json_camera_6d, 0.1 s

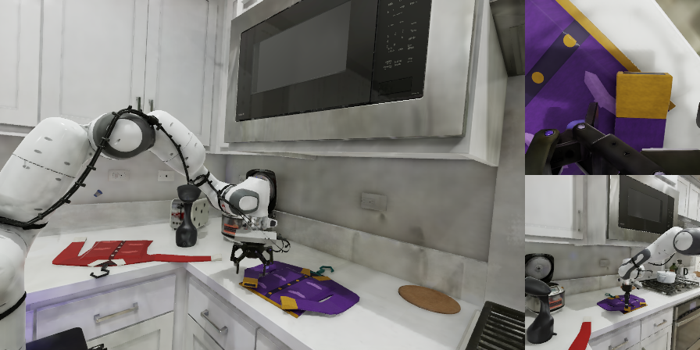R -43 354 904, -8 100 3, -100 -8 1, 87. Camera 440, 7 -100 -4
{"arm": {"position": [-0.043, 0.354, 0.904], "rotation": [-0.009, 0.025, -1.000, -0.996, -0.084, 0.007], "gripper": 0.087}}

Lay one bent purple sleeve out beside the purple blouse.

{"arm": {"position": [-0.042, 0.376, 0.901], "rotation": [0.002, 0.036, -0.999, -0.997, -0.075, -0.005], "gripper": 0.087}}
